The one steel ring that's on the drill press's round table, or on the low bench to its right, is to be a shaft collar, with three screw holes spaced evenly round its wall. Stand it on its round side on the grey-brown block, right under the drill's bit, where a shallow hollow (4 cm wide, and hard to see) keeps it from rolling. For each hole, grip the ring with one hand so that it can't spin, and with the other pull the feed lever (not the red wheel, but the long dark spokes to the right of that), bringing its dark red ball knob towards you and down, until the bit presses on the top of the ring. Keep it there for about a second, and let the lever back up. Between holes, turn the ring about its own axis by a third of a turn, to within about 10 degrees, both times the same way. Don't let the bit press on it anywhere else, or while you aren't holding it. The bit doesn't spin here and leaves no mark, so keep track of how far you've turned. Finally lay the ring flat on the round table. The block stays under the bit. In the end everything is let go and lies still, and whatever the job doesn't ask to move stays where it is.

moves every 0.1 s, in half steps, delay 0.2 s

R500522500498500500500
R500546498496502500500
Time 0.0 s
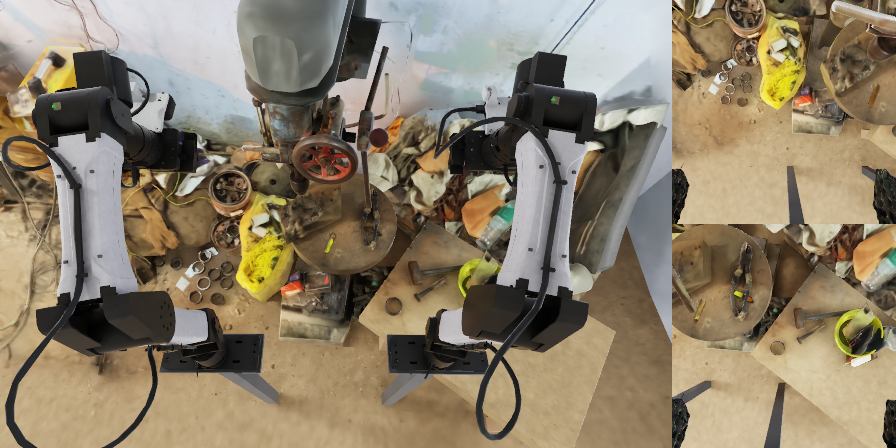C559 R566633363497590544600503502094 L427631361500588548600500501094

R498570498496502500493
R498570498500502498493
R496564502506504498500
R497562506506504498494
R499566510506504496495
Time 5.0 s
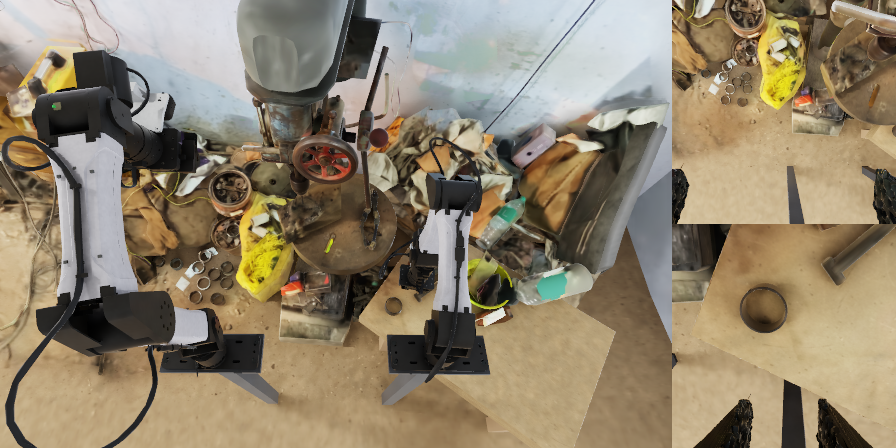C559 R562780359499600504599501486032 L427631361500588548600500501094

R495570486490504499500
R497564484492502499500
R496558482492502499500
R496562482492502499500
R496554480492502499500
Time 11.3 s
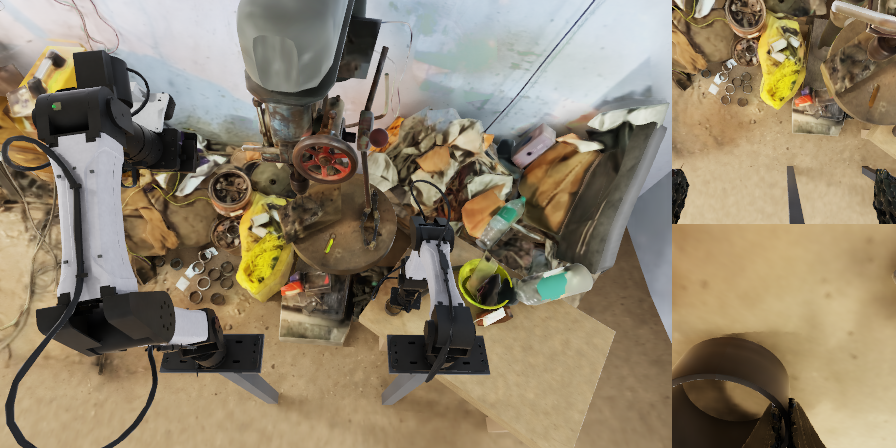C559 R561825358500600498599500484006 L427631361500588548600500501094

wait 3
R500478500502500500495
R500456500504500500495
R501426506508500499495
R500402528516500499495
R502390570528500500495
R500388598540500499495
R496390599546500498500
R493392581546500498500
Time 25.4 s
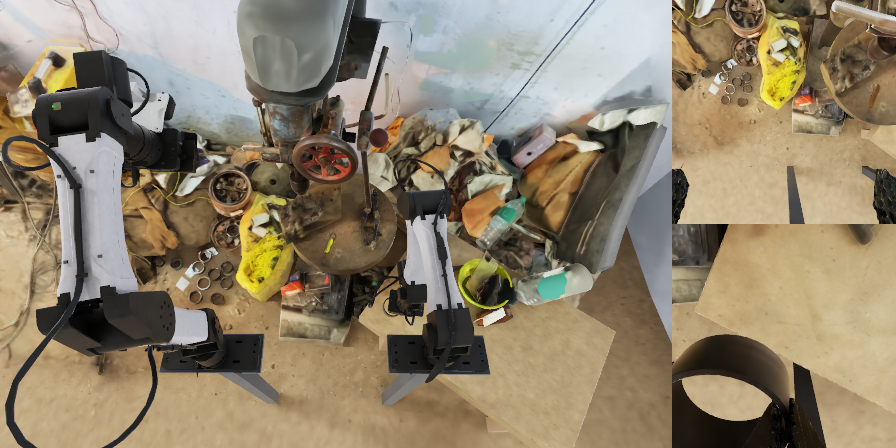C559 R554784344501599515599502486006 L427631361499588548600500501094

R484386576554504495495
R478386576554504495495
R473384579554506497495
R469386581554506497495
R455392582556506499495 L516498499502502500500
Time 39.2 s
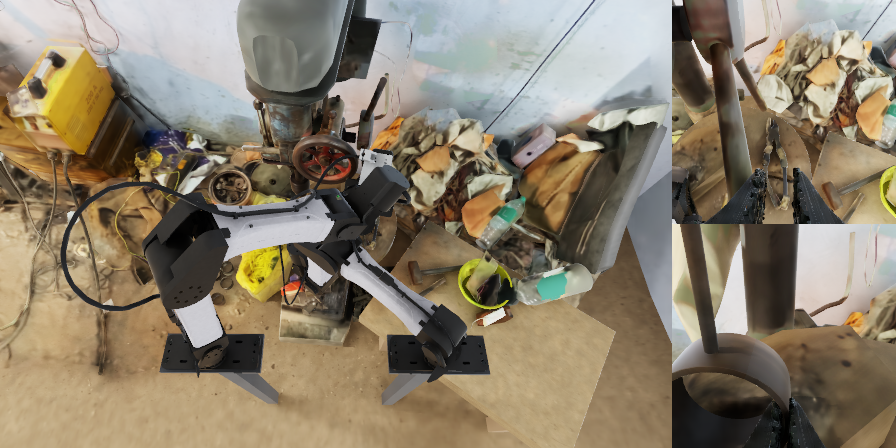C559 R483742404508507599600499492006 L524664377520553582597497478016

R500494502 L502574498489508511500
R500494502 L501572494487508511500
R500494502 L501576494485510513500
R500494502 L499580494483510513500
R500494502 L499584492483510513500
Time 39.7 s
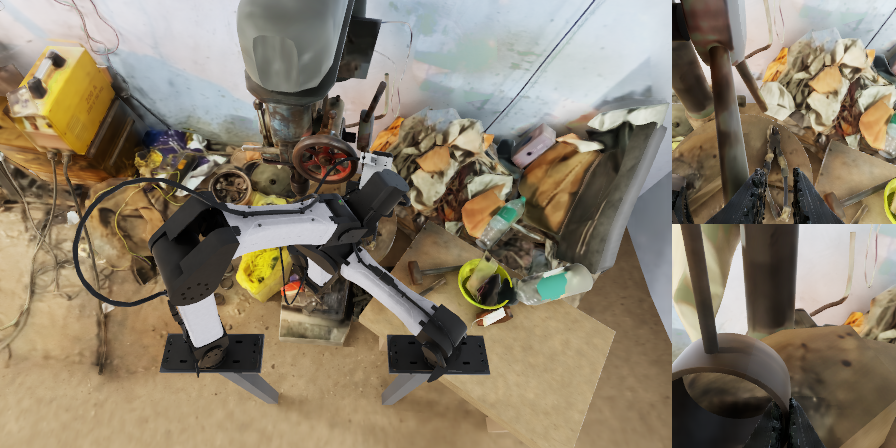C559 R483742404508507599600499492006 L524666379519549585598497479016

R500494502 L499582490483510513500
R500494502 L499580488481510514500
R500494502 L497578486481510514500
R500494502 L497578486481510516500
R500494502 L497578484479510516500
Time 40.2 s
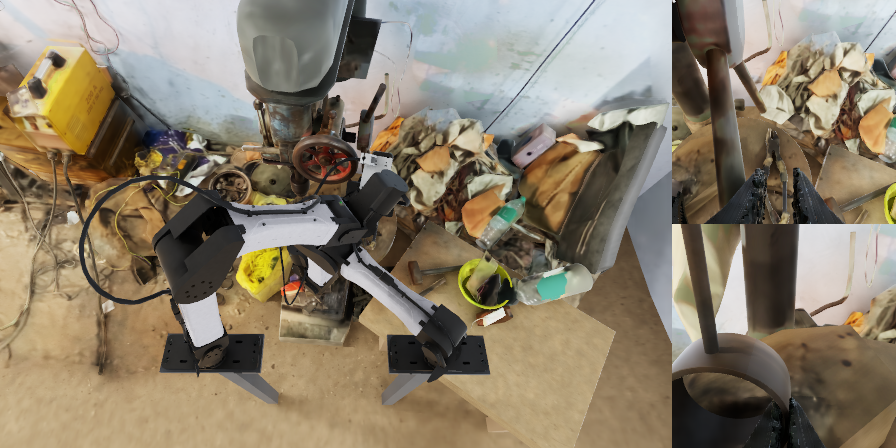C559 R483742404508507599600499492006 L525667380520548586598497479016

R500494502 L497580484479510516500
R500494502 L497580484479510516500
R500494502 L497580484479510516500
R500494502 L497580484479510516500
R500494502 L497580484479510516500
R500494502 L497578484479510516500
R500496502 L496554478479510516500
R498498502 L495528470479510516500
R498498502 L495504464479510516500
R498500502 L494480458481510514500
L495456460481508514500
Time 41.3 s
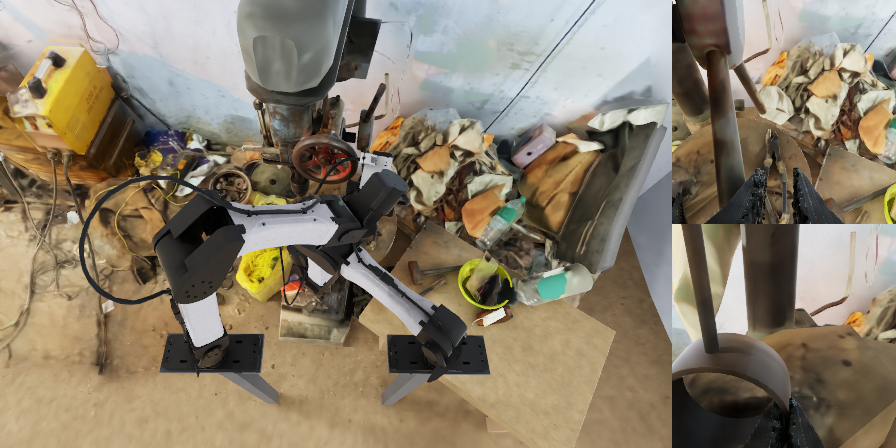C559 R483742404508507599600499492006 L525667380520548586598497479016

L493436464483508511500
L495420464485508511500
L493446464487510511500
R498500502499500490495 L493446468487510509500
R498498502498500478495 L496442474485512511500
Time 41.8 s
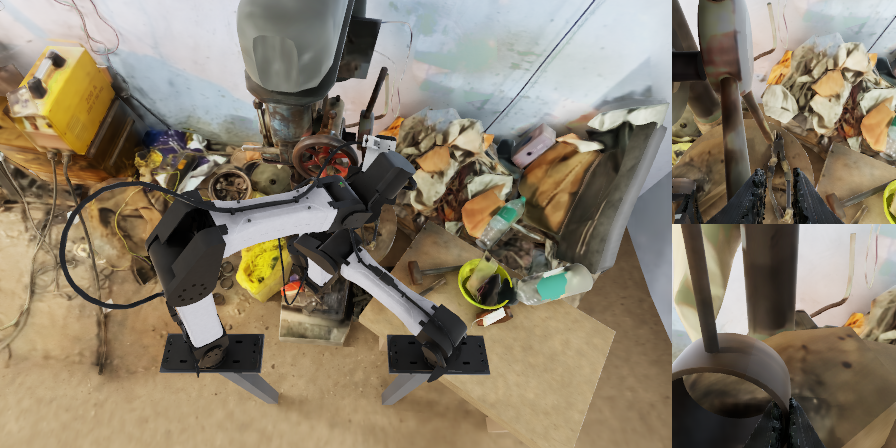C559 R483742404508507599600500492006 L524655380517551584598498481016

R500496500497500470495 L498432478485512511500
R500496500497500464495 L497426490487510511500
R500496500496500458495 L500434498487512511500
R500498502494500456495 L502450502485512513500
R500498502494500448495 L505462510483514515500
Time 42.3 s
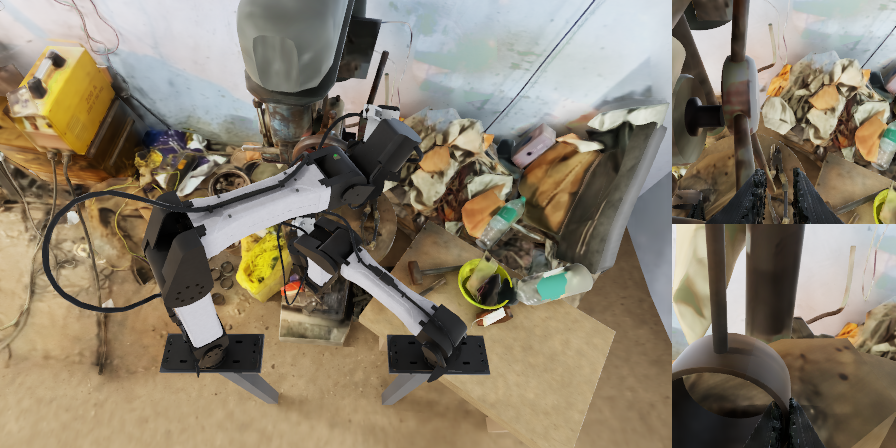C559 R483740404508505600599492493006 L524640381518550585598497481016

R498496502493500442495 L505470514482514520500
R496494500493500438495 L507480511482516520500
R494490502495500436495 L506490505482516520500
R492488503495500436495 L502500496485514515500
R490486501497500436495 L495494492491510511500
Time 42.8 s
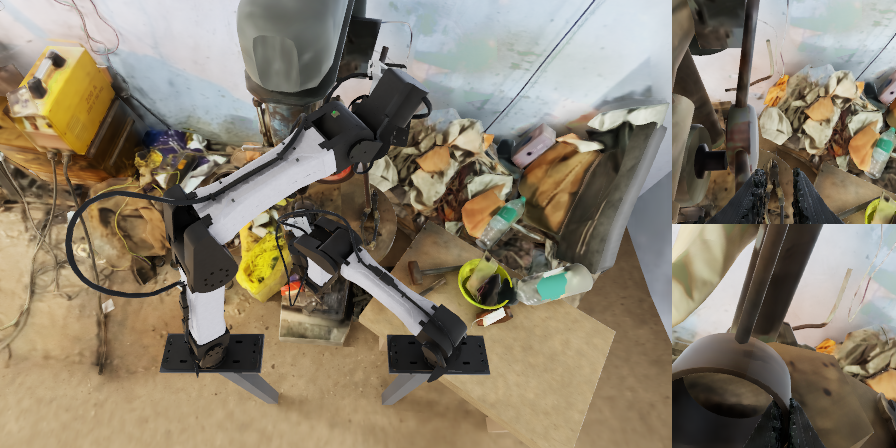C559 R483739404508503600593463494006 L526625389519552583598496480016

R490486501495502436495 L493494489495508508500
R490488499494502434495 L497488490496508504500
R488488499495502436495 L499486492498508504500
R486488499493500436495 L499486492498508502500
R484490497493500436495 L499488494498506502500
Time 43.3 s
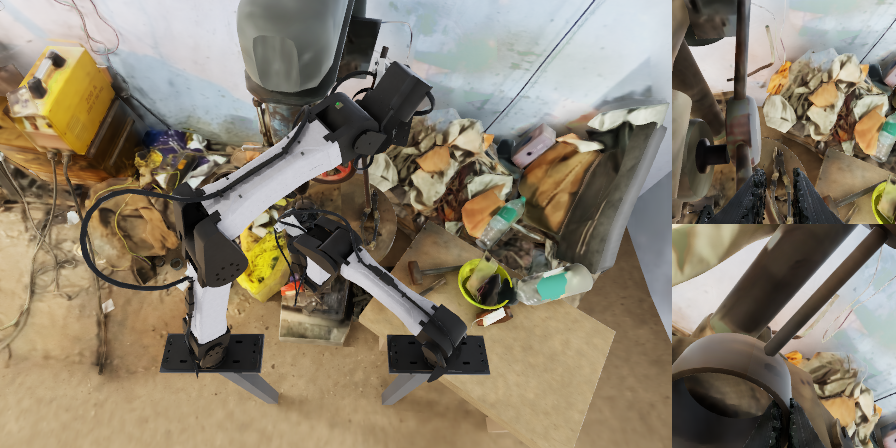C559 R483737405508502600577436495006 L526627389518556581598500478016

R484492497490500435495 L500492496
R482494498490500435495 L498494498
R480496500490502435495
R478498500490502433495
R476500500488500433495
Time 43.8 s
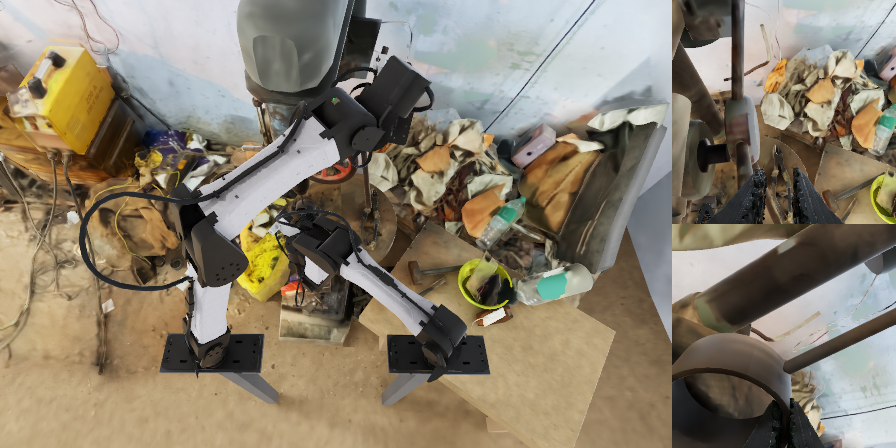C559 R481735405509500600547412496006 L526625388520557579597501475016

R478506496486500431495
R478510496486500429495
R476510498486500429495
R474512498486498429495
R474516498484498429495
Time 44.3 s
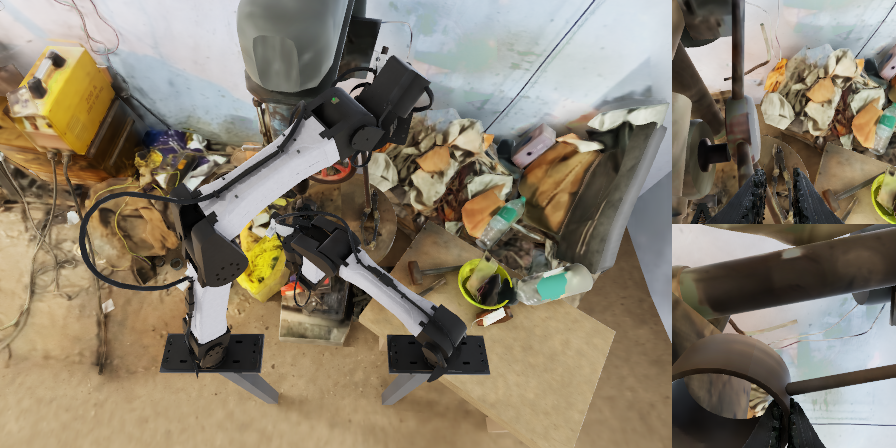C559 R479733406510498599516401497006 L526625388520557579597501475016

R472520498484498429495
R468522499484496427495
R464524497484494427495
R458530498482490425495
R453534496482486425495
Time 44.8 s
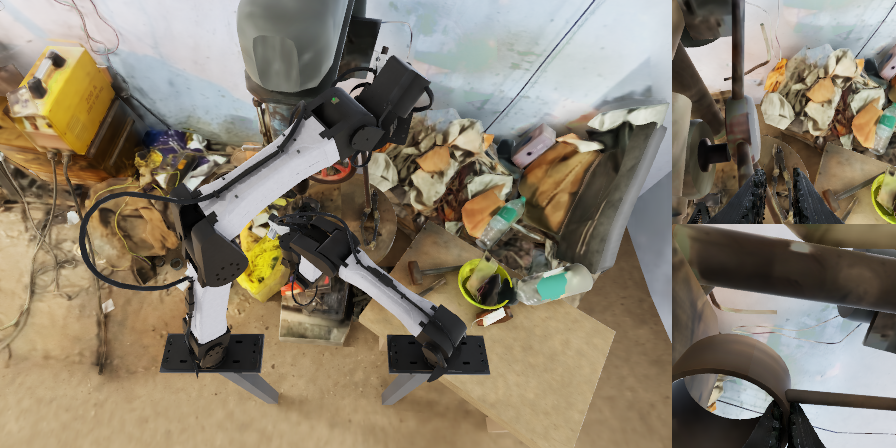C559 R480731406516498599483401500006 L526625388520557579597501475016

R451536496483482441495
R451538496484480457495
R452540498485478469495
R450542496486476473495
R450542496486474475495
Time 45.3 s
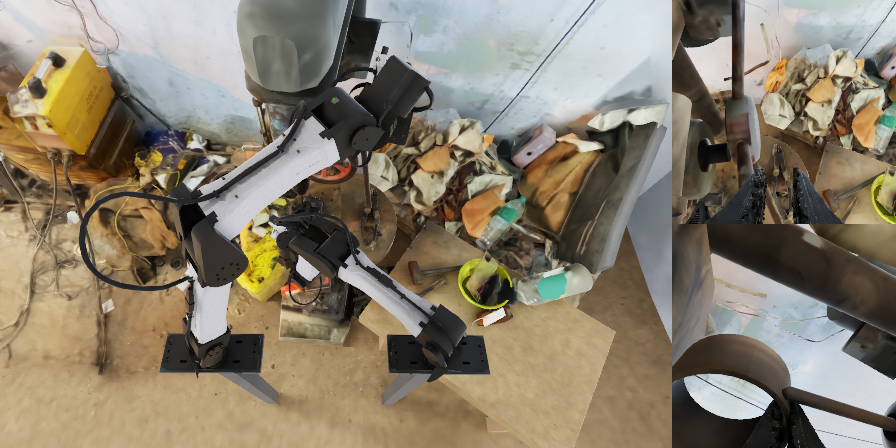C559 R480730406521497598460408506006 L526625388520557579597501475016

R450542496486474475495
R450544496486474475495
R450544496486474475495
R450544496486474475495
R450544496486474477495
R450544496486474477495
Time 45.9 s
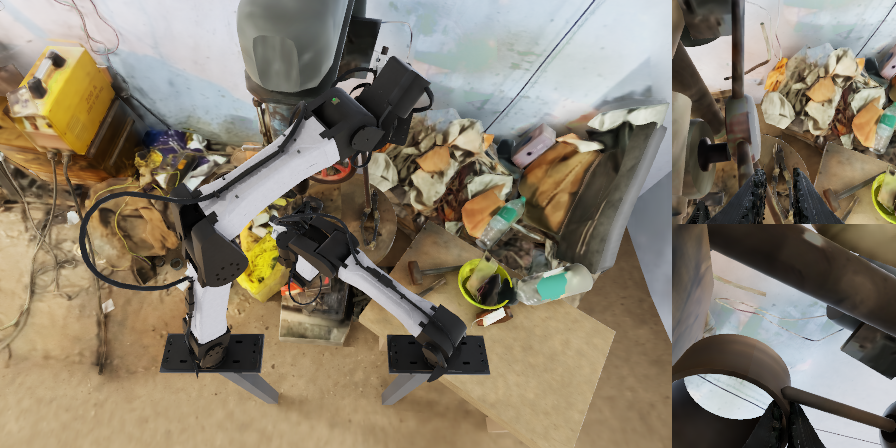C559 R480730406522497598459409506006 L526625388520558579597501475016

R477522492489472491495
R505502486491472507495
R515502483492472521495
R519502488495482537495
R506500499499488534495
R506502501499490540495
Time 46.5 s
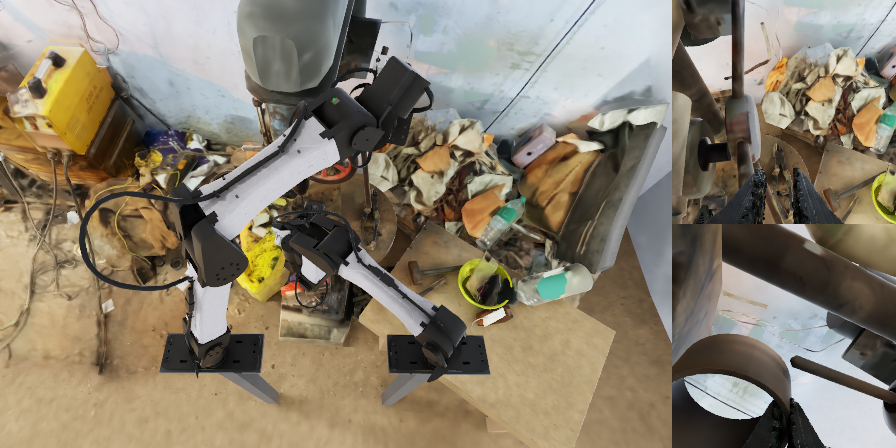C559 R482730403514500599462408506006 L526625388520558579597501475016

R508502499500492546495
R508502501501492554495
R506502503503494558495
R504504504503494560495
R502506504503494560495
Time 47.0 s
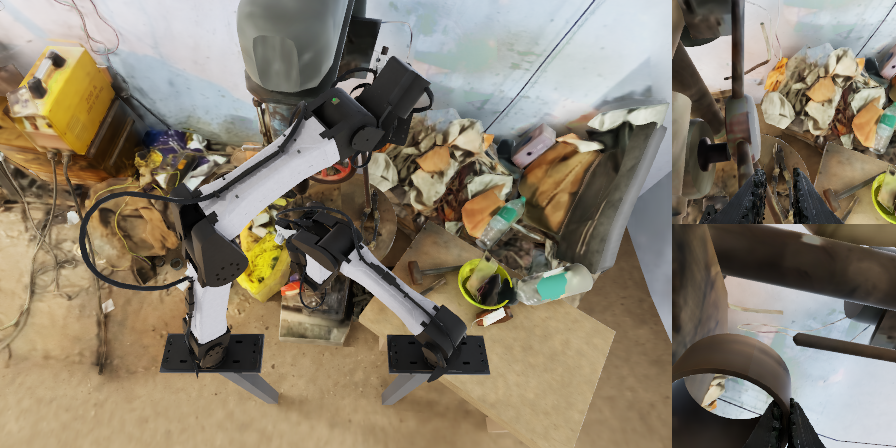C559 R485731403512503599486401504006 L526625388520558579597501475016

R502508502503494560495
R504510502503494560495
R506514501503496560495
R508516501503496560495
R506514501500494544495
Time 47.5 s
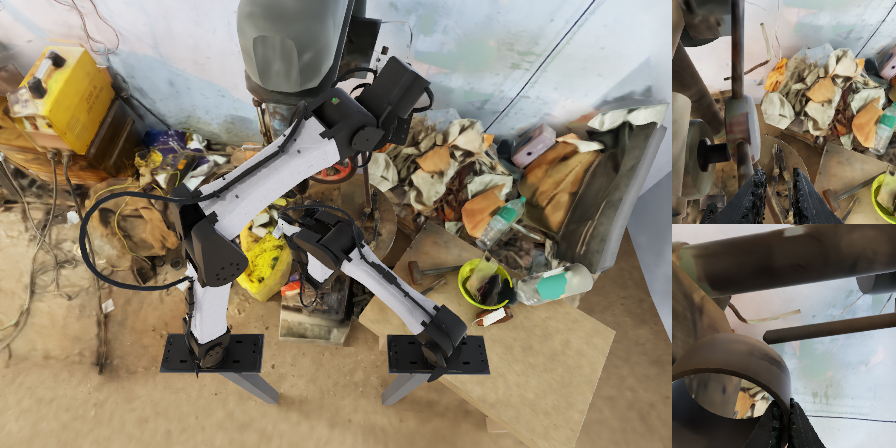C559 R486732404512503599521402500006 L526625388520558579597501475016

R504514500498494526495
R502514498497494514495
R502516496497494506495
R502514496496494502495
R502514496496494502495
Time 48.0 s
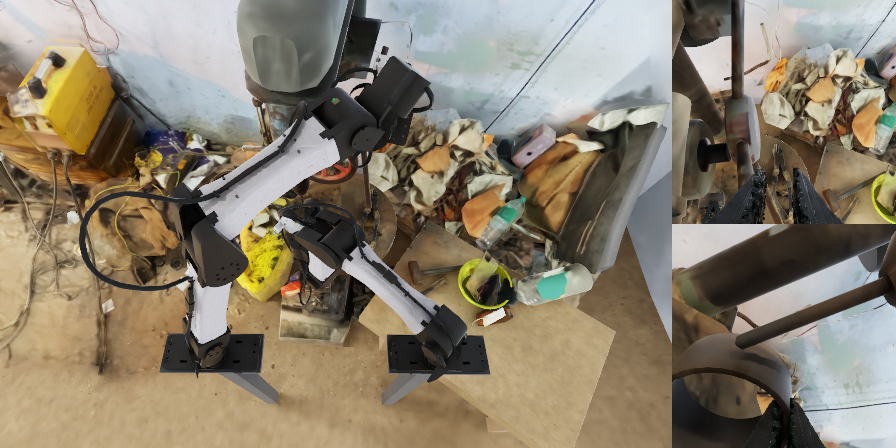C559 R486732405512503599541409498006 L526625388520558579597501475016

R502514496496496500495
R502510496
R502508498
R502506498
R502506500
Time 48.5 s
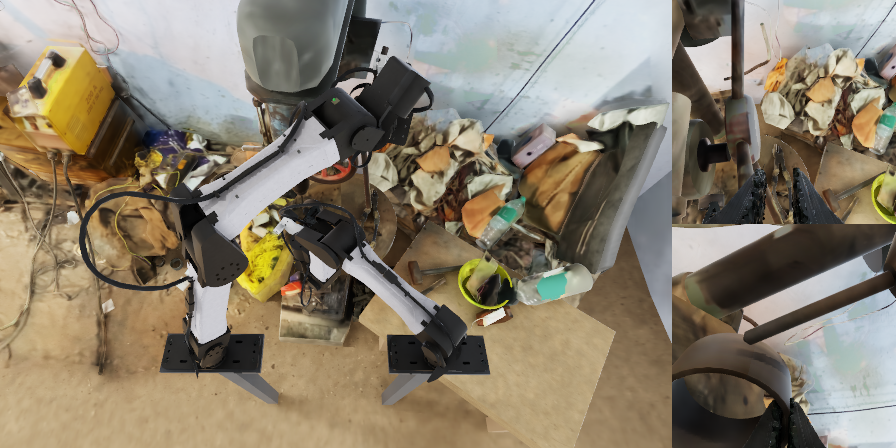C559 R486733404509504599543410500006 L526625388520558579597501475016

R502504500
R502504500
R502504500
R502504500
R502504500
R502504500
R502504498
R502504498
R502504500
R500504500
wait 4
R494506501
R490508501
R486510501502498498495
R482512504
R484518501
R486526499
R486526497498500494495
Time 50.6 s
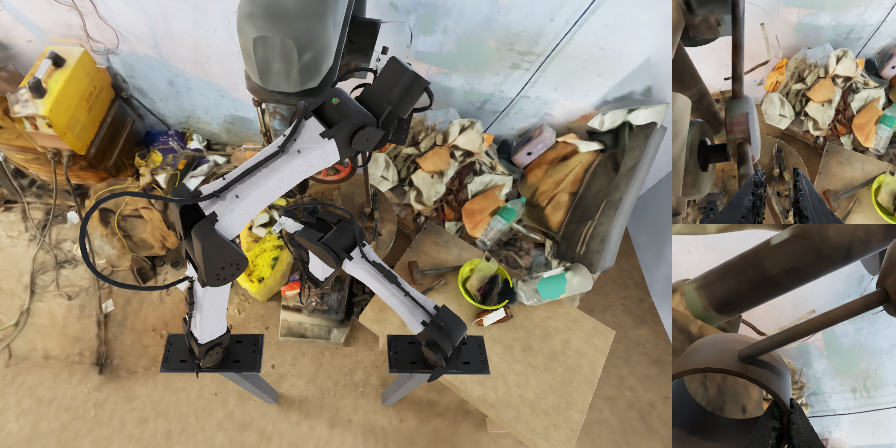C559 R485732405509503600544410498006 L526625388520558579597501475016

R482526498498500494495
R480526496498500494495
R479524494498500494495
R479524492498500494495
R479522490496500494495
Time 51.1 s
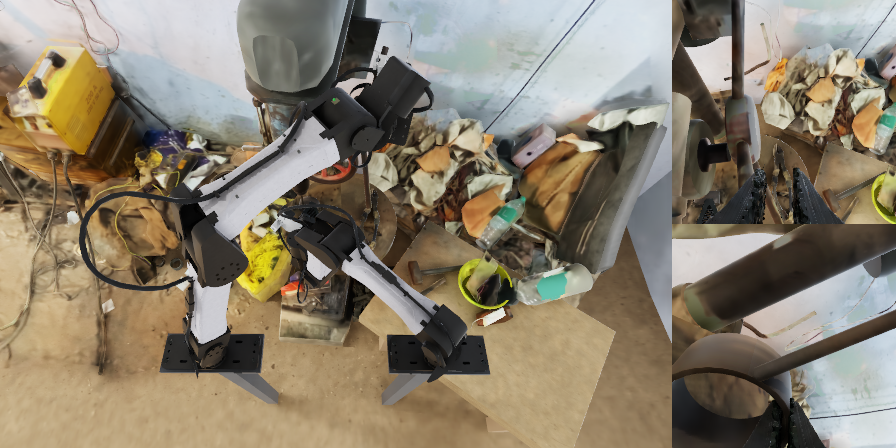C559 R483733407509502600545410498006 L526625388520558579597501475016

R479520488498500494495
R479518488498500494495
R483516489
R485514489
R489514489
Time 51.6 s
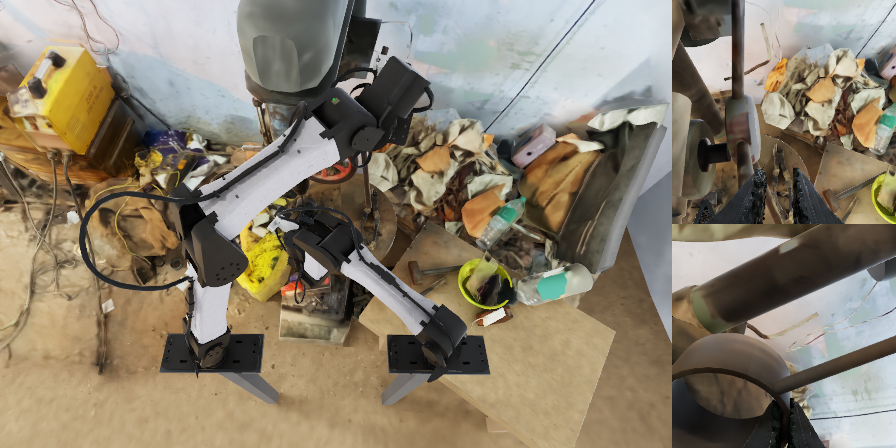C559 R481734407510503600543410498006 L526625388520558579597501475016

R489514489
R489514489
R489514489
R489514491
R498512494
R506512498
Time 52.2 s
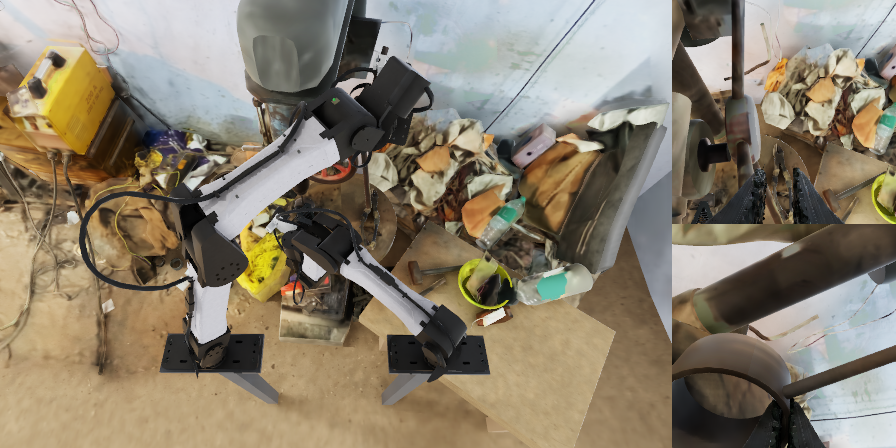C559 R479734406509502600543410498006 L526625388520558579597501475016

R510508501
R506506501
R506504501
R504502502
R504502502
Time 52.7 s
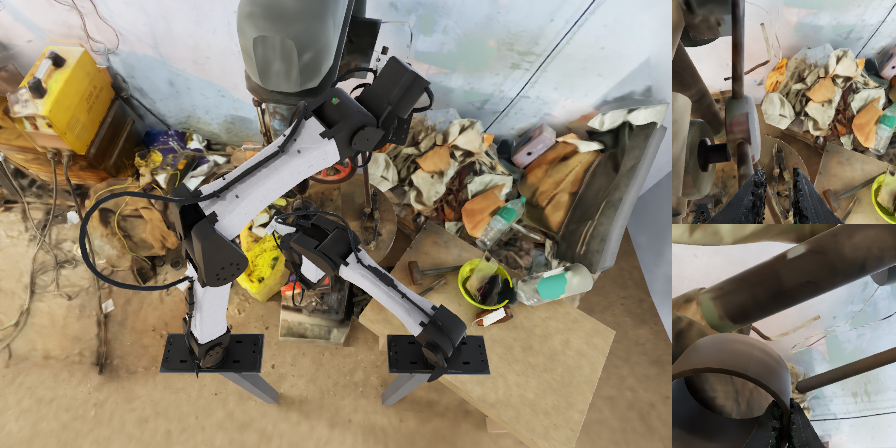C559 R479735405509503600542409499006 L526625388520558579597501475016

R504502502
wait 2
R500502500500500496495
R498504500499498492495
R498502500499498490495
R496500500499498488495
R494498501499498490495
R496498500499498494495
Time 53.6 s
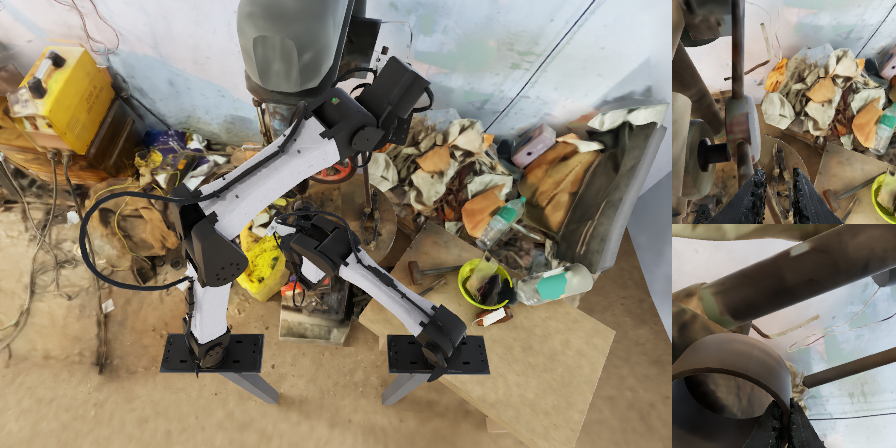C559 R479736405509503600539408499006 L526625388520558579597501475016

hold
hold
hold
hold
hold
